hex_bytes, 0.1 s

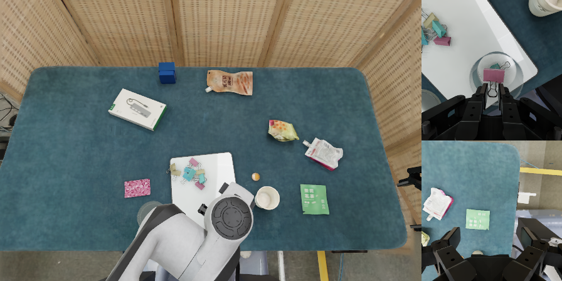R 463 567 66, 0 100 0, 5 0 -100, 85. L 40 757 39, -2 100 3, 83 3 -56, 16. Camera 869, 2 93 36, 100 -2 0

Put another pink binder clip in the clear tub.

8008008008008008000007FB8088547F87F0800FF5
